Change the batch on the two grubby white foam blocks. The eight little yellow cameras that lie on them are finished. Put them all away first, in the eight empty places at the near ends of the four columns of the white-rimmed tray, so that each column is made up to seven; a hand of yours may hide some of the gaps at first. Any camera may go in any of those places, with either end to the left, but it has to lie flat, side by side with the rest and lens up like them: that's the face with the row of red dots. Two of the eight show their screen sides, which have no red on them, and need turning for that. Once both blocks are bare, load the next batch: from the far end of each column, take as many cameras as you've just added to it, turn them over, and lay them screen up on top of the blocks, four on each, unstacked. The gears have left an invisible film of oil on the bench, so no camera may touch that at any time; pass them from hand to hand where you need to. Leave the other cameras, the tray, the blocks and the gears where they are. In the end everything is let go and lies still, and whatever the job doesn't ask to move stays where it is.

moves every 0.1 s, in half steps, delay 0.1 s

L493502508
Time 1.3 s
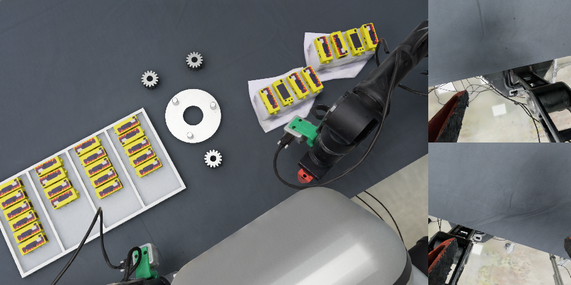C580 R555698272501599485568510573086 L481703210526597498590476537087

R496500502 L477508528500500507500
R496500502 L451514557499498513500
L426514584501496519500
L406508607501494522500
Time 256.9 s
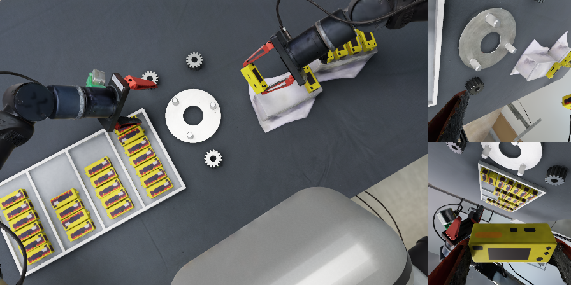C580 R521683313423555467557535426060 L466693302568571518545440566086

R526516508504506481490 L483520502498508520500
R526516508504506481490 L482522503498508520500
R523516509503506483490 L484520504499506518500
R523516509503506483490 L485520503499506518500
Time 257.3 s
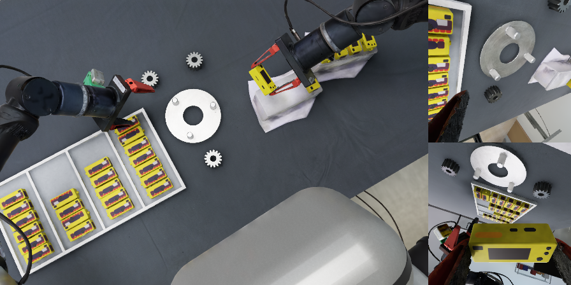C580 R526687314429564470558528423060 L463698302559580514556448564086

R526518508504508481490 L483522502498506520500
R526518508504508481490 L483524502498506520500
R524516507506506482490 L485522503499506518500
R523516509506506482490 L486524501499506518500
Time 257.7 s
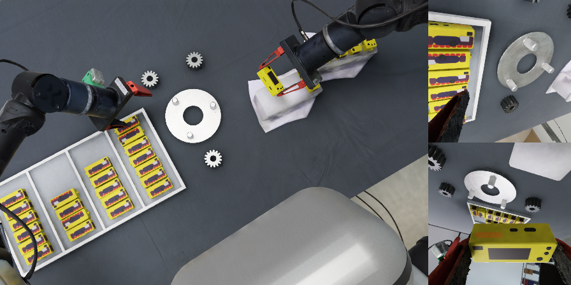C580 R530690315436572474557522421060 L460702302550586511564455562086

R525516510504506481490 L484526500498506520500
R525516510504508481490 L484526500496506519500
R523516509503508483490 L486524501496506519500
R522516506503506483490 L488526500497506517500
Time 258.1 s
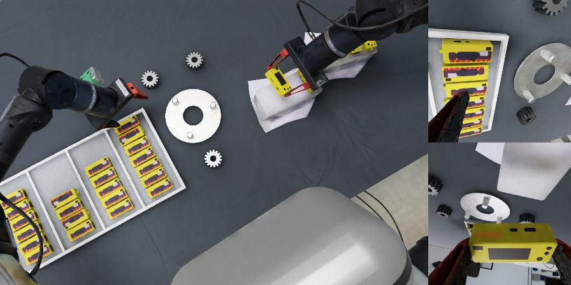C580 R534694316445580478556516418060 L456705302538592508572465559086

R523516509503506483490 L489526498497506517500
R518514508504506486490 L490526497496506514500
R517512507503504488490 L490524497496504514500
R515510506503504488490 L492522498497504512500
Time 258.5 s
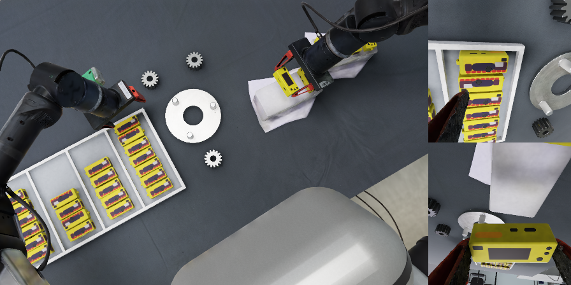C580 R539698317454587481553510416060 L452710302526596505579475557086

R509506505502502492490 L497516498498502508500
R505506503504502493490 L497514498499502506500
R509508505502502492490 L492516498498502508500
R510508503502502492490 L492518498497502510500
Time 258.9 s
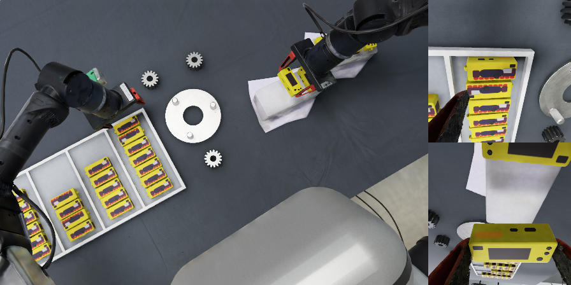C580 R541699317458589483551508414060 L451712301521598504581480555086

R509508505501504491490 L494516499498502508500
R509508505502504492490 L498514499498504508500
R507508504502502492490 L495514497498502508500
R507508504502502492490 L497514498499502506500
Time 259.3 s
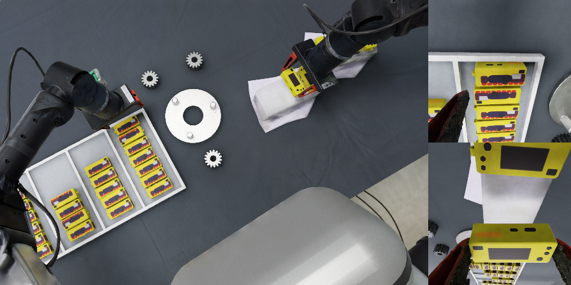C580 R544701318463592484550505413060 L449714301515599502583486554086

R505506503501502494490 L497512498500502504500
R505506503 L497512498500502504500
R505506503500500496490 L497510498497502505500
R507506504501502494490 L499510497
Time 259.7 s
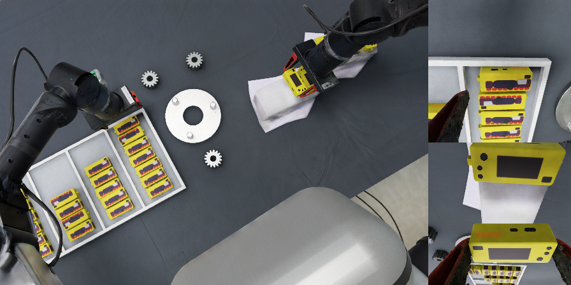C580 R544701318466593485549504413060 L448716301511599502584489553086

R504504505 L500510500500500504500
R504504505503502495490 L498510499500502504500
R506506506501502494490 L497510498499502506500
R505506503501502494490 L499508497499502506500
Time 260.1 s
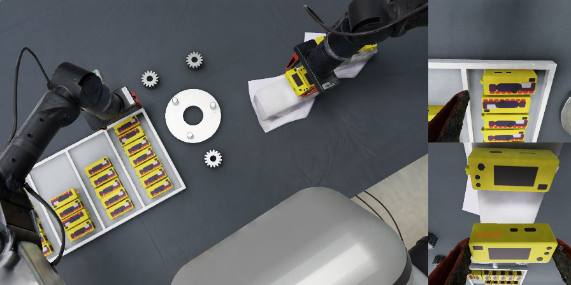C580 R546702318469594486548502412060 L447717301508600502585492552086

R502504504501502494490 L501508498499502506500
R504504505502502492490 L501508498497502505500
R502504504502502492490 L503510499497504505500
R502504504501502494490 L501510498499504506500
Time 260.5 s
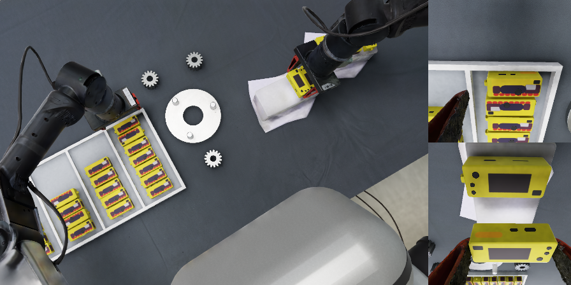C580 R547703318473595486547500411060 L446718301504600501586496551086

R502504504503502495490 L499510497499502506500
R503504506503502495490 L499508497499502506500
R502502504 L503506499
L505504499
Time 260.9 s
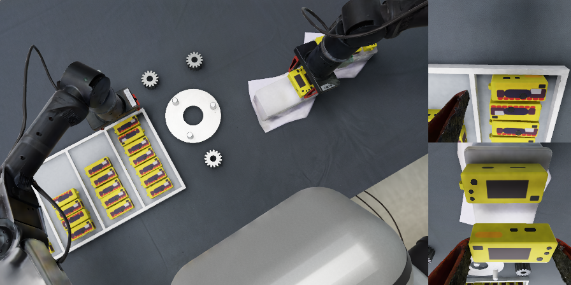C580 R547704318476596487546499411060 L445719301500600501587500550086

L504504498
L503504499
hold
hold
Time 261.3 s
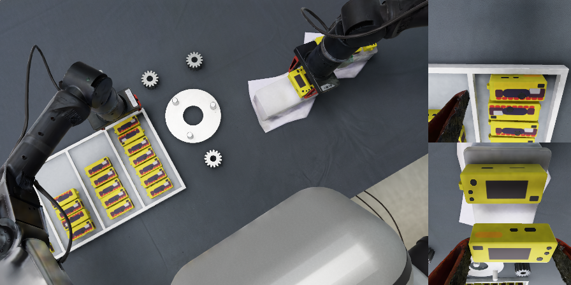C580 R547704318476596487546499411060 L446719301500600500587500549086

hold
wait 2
R502508504 L501508498500498500500
R503516506 L504516498
R502520504 L504520498
